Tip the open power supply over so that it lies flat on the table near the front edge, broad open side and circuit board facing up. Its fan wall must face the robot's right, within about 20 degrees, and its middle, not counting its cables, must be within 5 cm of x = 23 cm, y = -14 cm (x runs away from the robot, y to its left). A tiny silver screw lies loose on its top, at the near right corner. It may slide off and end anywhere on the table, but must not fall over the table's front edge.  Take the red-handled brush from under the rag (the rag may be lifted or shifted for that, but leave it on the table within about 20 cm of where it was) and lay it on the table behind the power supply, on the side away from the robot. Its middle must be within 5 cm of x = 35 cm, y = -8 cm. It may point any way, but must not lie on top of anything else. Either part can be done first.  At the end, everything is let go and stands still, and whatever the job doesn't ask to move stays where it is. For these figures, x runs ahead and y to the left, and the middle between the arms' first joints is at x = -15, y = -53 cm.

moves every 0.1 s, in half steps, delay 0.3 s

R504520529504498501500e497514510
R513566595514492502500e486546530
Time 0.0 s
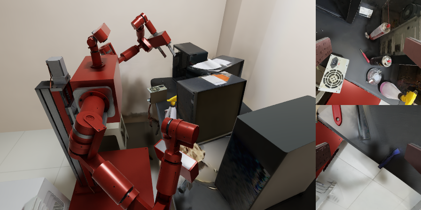C534 R520656351519598506570491429094e497636308 L519597556557582508561465429094e466580596

R511600639520488503500e474568545
R502586613516490502500e475556537
R499538550506494501500e488526516
R500508512
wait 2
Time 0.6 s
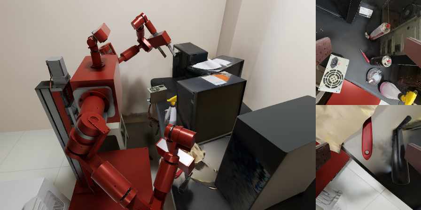C534 R521673374516597519575500434094e494645314 L519597556557582508561465429094e466580596

hold
L500502500e500504500
L500508498497506504500e502512500
L501514496493512507500e504526503
L501524494489514509500e506540501
L499532494486518512500e506552501
L499538496484524514500e504560503
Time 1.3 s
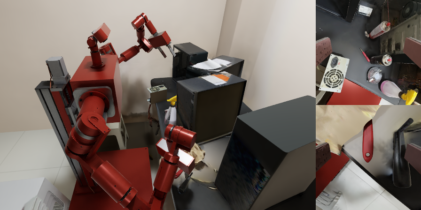C534 R521673374517597519575500434094e494645314 L519598555555583504558465427094e466584596

L496546497480526513500e500572502
L494552501474528514500e494582501
L489558505470530514500e488588498
L485564508468528512500e482592497
L480570511466528509500e475594494
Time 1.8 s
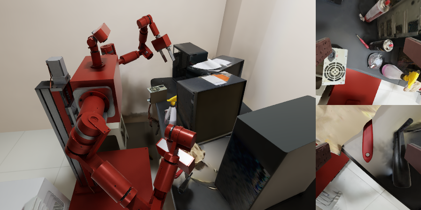C534 R521673374517597519575500434094e494645314 L518609555543587478545457422094e466600597

L475574517463526507500e467596493
L471578520461524505500e457594492
L464580523460520500500e449590491
L458580524458516498500e443586488
L452580526460512496500e439580485
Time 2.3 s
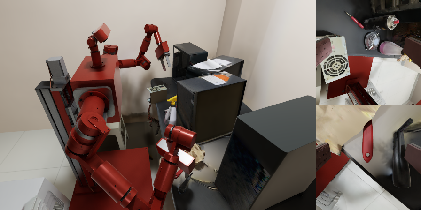C534 R521673374517597519575500434094e494645314 L513626559527576442528436429094e458624595

L448576527463508493500e435572485
L446572527465504491500e433562485
L446568525467500491500e433554485
L446560523471496492500e437546485
L449552521475494492500e441538486
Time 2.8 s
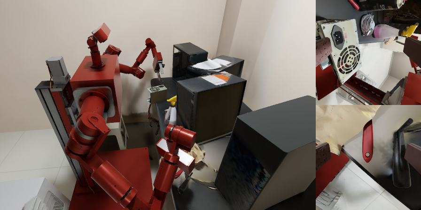C534 R521673374517597519575500434094e494645314 L501646566524549416516413453094e443643592

L453544518479494491500e449528489
L462536515485494492500e459522490
L470524510489496494500e471514492
L483514506494498499500e482508496
L494506503e492504499
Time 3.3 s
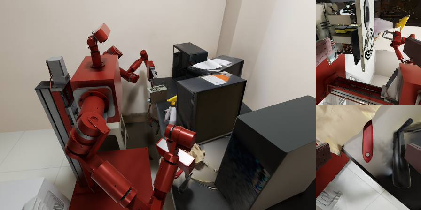C534 R521673374517597519575500434094e494645314 L489659571531528409509404473094e430653589

hold
hold
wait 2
R502508500500502500483 L501504492494498497491
R502518502500502500483 L504508486489498494491
R503522505500502500475 L506510483486498496485
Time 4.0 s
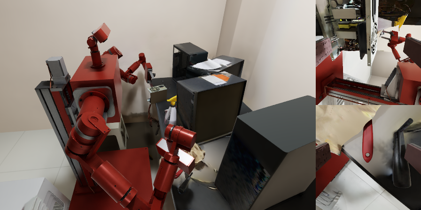C534 R521673374517597519575500434094e493645314 L487660572531525408508403476094e427655587

R503524506500500500480 L506510483486496496488
R503524505500500500476 L507510481485496494483
R501522504500502500482 L507512481485498494487
R502516502500500500490 L507510481484498496484
R502510502500500500495 L507510481486498496487
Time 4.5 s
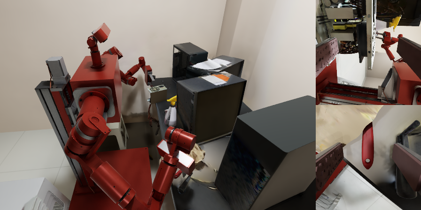C534 R522678375517597519574500433051e491647314 L488663568535513407504401488069e426658584

R502506502 L507508481488498496488
R500504500 L507506481492498497492
R500504500e493510505 L507504479496500497494
R500506500e493510507 L509502479
R500506500 L509500479
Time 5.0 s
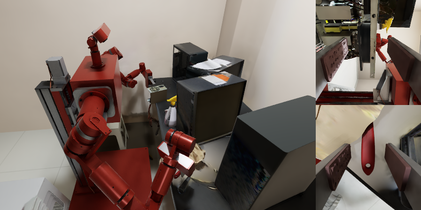C534 R523681376518597519574500433042e490648313 L490665563536501407501400499049e426661579

R500504500 L507500479
R502504502 L507500479
R502504502 L507500481
L506500487
R500502500 L506500489498500500495
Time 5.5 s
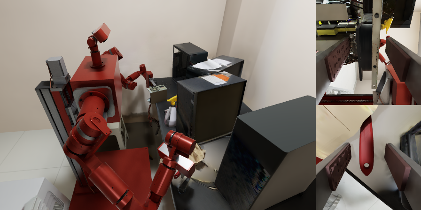C534 R523682375518597519574500432042e489649314 L492665557536500407500400500046e426664575

R500504500 L506500487500500500495
L504502488
R500502500500500500460 L501502496500500500460
R500500500500500500460 L500500500500500502460
R500500500500500500474 L500500500500500502474
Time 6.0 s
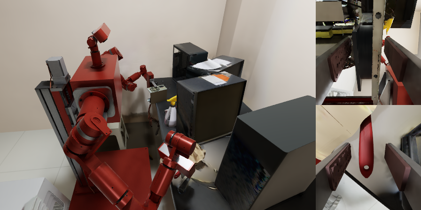C534 R523683376518597519574500432042e488650314 L493665554536500407499400500042e427665572

R500500500500500500482 L500500500500500500475
R500500500500500500482 L500500500500500500475
R500500500500500500482
L502494500
L502490500498500500490
R500498500 L502488500
L502490500
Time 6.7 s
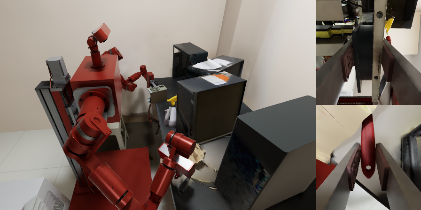C534 R523683376518597519574500432018e488650314 L493665554536500407500400500027e427665572

L502490500498500502490
L502490500
R500498500 L502490500
L502490500
L504492501
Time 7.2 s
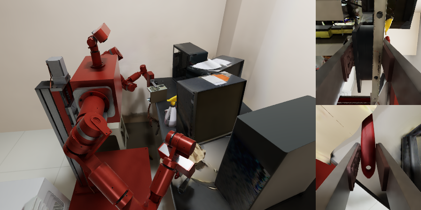C534 R523683376518597519574500432018e488650314 L493663553536500407502400501027e427665572

L502492500
R500498500 L502492500498500500490
L502494500
L502494502
L502494502
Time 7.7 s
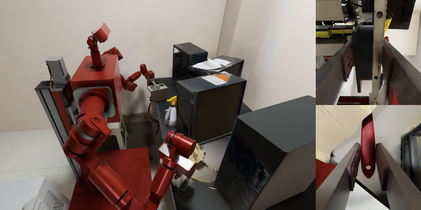C534 R523683375518597519574500432018e488650314 L494662553536499407502400502027e427665572

Re497506508 L502494500
Re497508508 L500494500498500502490
R500498502 L500494500
L502494500
L502494500
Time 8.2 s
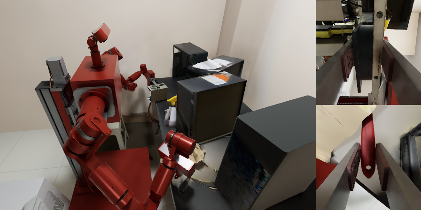C534 R523682375518597519574500432018e488650315 L494661553536498407503400503027e428665572

L502492500
L502492500
L502496500
hold
hold
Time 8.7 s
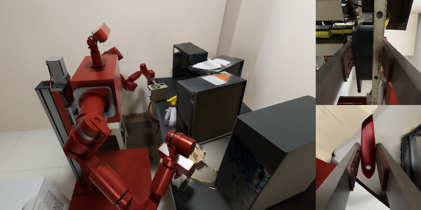C534 R523682376518597519574500432018e488650315 L495659553536498407503400503027e428665572

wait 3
R495498493 L510498499498500502490
R490496488500500502490 L518498499497500504490
R488496486 L525496497497500506490
R488496484499498504490 L527496498
R488498482 L528496500499500504490
R488496484 L527498498499500506490
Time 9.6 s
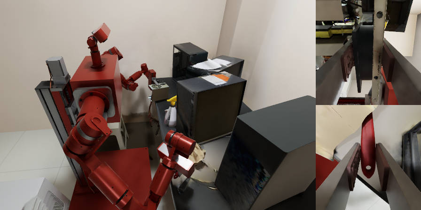C534 R521681374517597519574500433018e488650314 L498659553536498407505400505027e430664573

R488496484498500502490 L527498498499500506490
R488496484497500504490 L527498498497500506490
R488496484 L529496498499500506490
R488496484500498502490 L529496498
R486498484499498504490 L527496496505500507490
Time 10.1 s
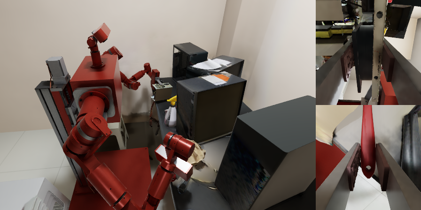C534 R518681370513597518575502434018e486650311 L505658553536498407510401506027e435662573

R486498482 L525496493511500510490
R488496484 L523496491521502511490
R488496484499500504490 L520498487528504514490
R486496484 L516496486534504515490
R488496484498498502490 L512496488535506513490
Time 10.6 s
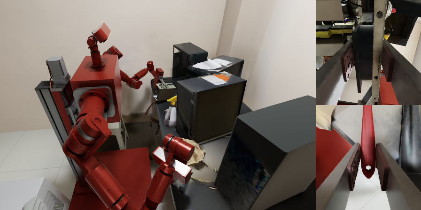C534 R515680366512598518575503434018e485649309 L511658551535509407521402498026e441659575

R488496482 L508498489535506513490
R488496484499500504490 L508500487535506513490
R486496484 L506502489535506513490
R488496484497498504490 L503502490535506513490
R488496482 L501506490535508511490
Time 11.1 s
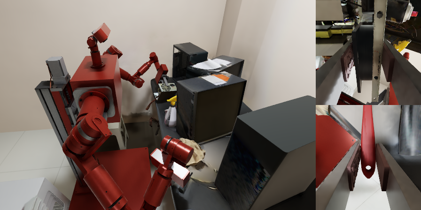C534 R512678362509598517576504435018e483648306 L514657547527542413533411467027e447654577

R488494484499498504490 L499508490535508511490
R488494484 L497510492535510511490
R488494484497498504490 L497512494535512509490
R488494482 L497516494535512507490
R490494484499500504490 L495516493535510507490
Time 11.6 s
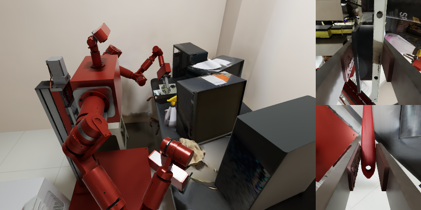C534 R508677357505599516576506436018e482647303 L514659545515570430538431438027e456648578

R490494482499500504490 L493518495535510507490
R488494482497498504490 L493520495535512507490
R488494484497498504490e499482480 L492522497535510507490
R490494484497498504490e499480478 L492524497533510507490
R490494482497498504490 L492526497533510507490
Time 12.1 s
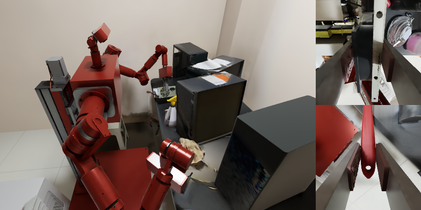C534 R505676353502599514577508437018e481645301 L512664544503590456534458416026e464643575

R488494484499498504490 L492526499532508504490
R488492484499498504490 L492526499530508504490e509490495
R488492482497500504490 L492526499532508504490e511488495
R490494482497500504490 L494522499526506504490
R490494484499498504490e495480477 L496518501520504503490
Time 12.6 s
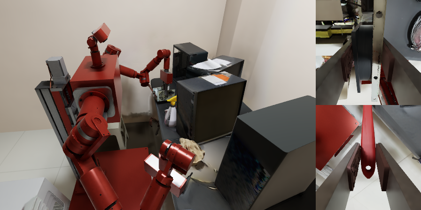C534 R502674349498599512578509438018e481642297 L510670542495599484528486405026e469641570

R488494484499498504490e495478475 L498516502510502501490
R488494482497498504490 L500512500
R490494484 L500510502
R492494485497500504490 L500510502e496494516
R495498491 L500506502502500500515e498492514
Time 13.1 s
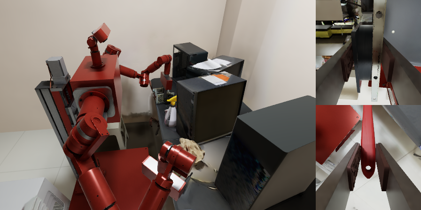C534 R499672344494599511579511439018e480639293 L509675542493600498525500403027e470640569

Re499490492 L499500504502500500515
Re497492492 L500500502502500500511
hold
hold
hold
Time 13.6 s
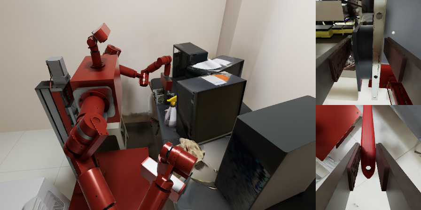C534 R498672342492599509579512440018e479638291 L509676542493600499524500403041e470639570

R500492502506496497490 L500490500501500496500
R501484504513492494490 L498480500501500492500
R503480505517490494490 L496476499501500492500
R503480505517490494490 L496474499501500492500
R503478506515488494490 L496474499501500492500
R503478508515486496490 L496474499503500492500e502484516
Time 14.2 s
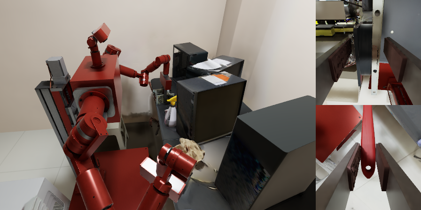C534 R499669343495598517582514444018e476637289 L509673542497600500524500403041e470639571

R505480509512482498490 L494474499503500490507e501482520
R505482509508480497490 L492474501504502488507
R503482510508478499490 L490476501502502486510
R504480513508478499490 L490476499502500484508
R504482513506480499490 L490478499504500486510
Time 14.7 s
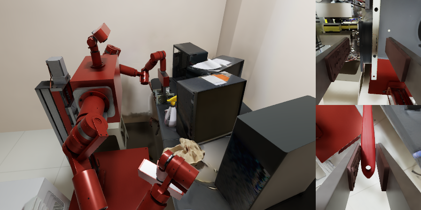C534 R499664345495596528590517459018e474635286 L508666541506600502524500403048e470636573

R503484510506480499490 L490480499504500488507e499484520
R501490504504488499490 L494488499501500492500e497484520
R502498502 L500496502
hold
hold
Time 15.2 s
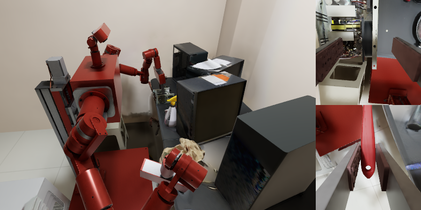C534 R500660347491594532595518476018e478635288 L505660542517598504524500403063e470635575

R501502506e505502505
R503506523502498502490e516510518
R504514545501494504490e529520536
R504520569503492505490e541530556
R502520589503490505490e548536575
R497520607503488505490e552536592
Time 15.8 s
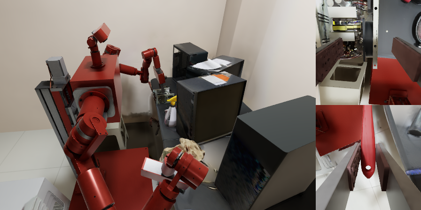C534 R501661352489594532596519478018e482637294 L505660542518598504524500403063e470634576

R491518622504486503490e551536608
R481516633504484503490e548534622
R470510639504482503490e542526631
R462502640502482500490e533518638
R453496637503482496490e525510641
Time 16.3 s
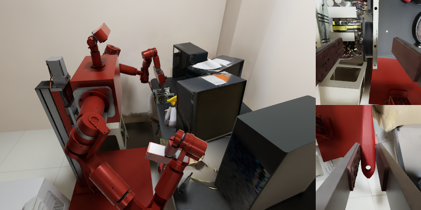C534 R499666381482592534597523489018e493645318 L505660542518598504524500403063e470634576

R443490629503482494490e513504637
R439486617501482494490e504496630
R439484603501484494490e495492619
R443482587503486494490e490490600
R450484568503488494490e487488581
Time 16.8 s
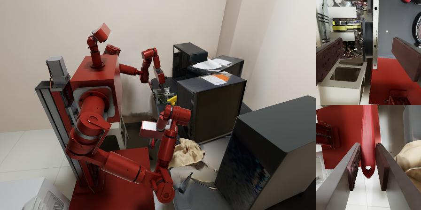C534 R487665415479592532598521505018e499649351 L505660542518598504524500403063e470634576

R461488549501492494490e488490559
R476492529e493494535
R490498511e496498512
hold
hold
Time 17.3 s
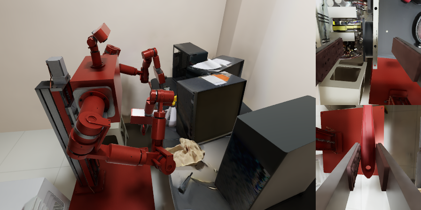C534 R475662432480593532598516514018e497646371 L505660542518598504524500403063e470634576

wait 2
L502498486500508500500e505496495
L509494447496526499500e518490486
L515488395490552497500e532478474
L507480350487574494500e544468462
L489474319485588492500e552458449
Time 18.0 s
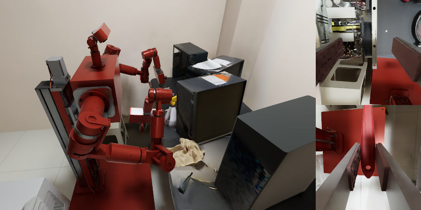C534 R475662432480593532598516514018e497646373 L506660537518598502516499401063e472632574

L465472305485598492500e555448441
L436474307487602494500e554440435
L414478324488598496500e550436432
L398484348490592499500e542436433
L396490378492580499500e533440438
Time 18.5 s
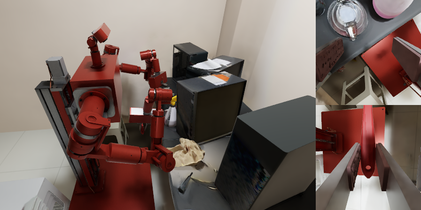C534 R475662432480593532598516514018e497646373 L500654490513596474437488423063e483622562

L404496410494566499500e524448447
L423500441496548501500e516460460
L454500467498528502500e507476477
L483500490500510500500e503490490
hold
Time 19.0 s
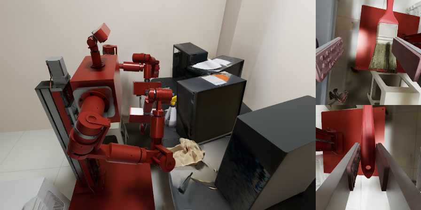C534 R475662432480593532598516514018e497646373 L475652461492594466403485482063e491609548

hold
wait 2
R503494505 L500500500500500500494
R505490507 L500500500500500500494
R505490507
R503490506
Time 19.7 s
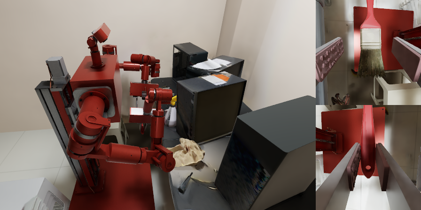C534 R475661432480593532598516514018e497646373 L473652459490593466402485486060e492607546

R503490506
R503490506
R503492506 Le499514494
R501496504 Le497516494
R502494502
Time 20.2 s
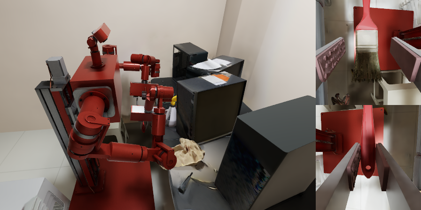C534 R477659433481593531598516513018e498643374 L473652459490593466402485486058e492607546

R502492502e510490497
R500492502e510490497
R500494502
R501496504
R502496502
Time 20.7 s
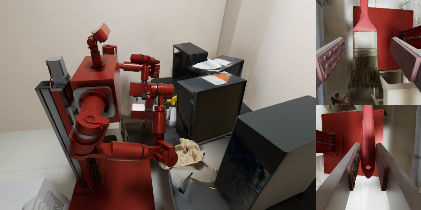C534 R477657434480593532598516514018e500642375 L472652459490594466402485486058e492608545

R502494502
R500496502
R500496502 Le499512494
R500496502 Le497514494
R500496500
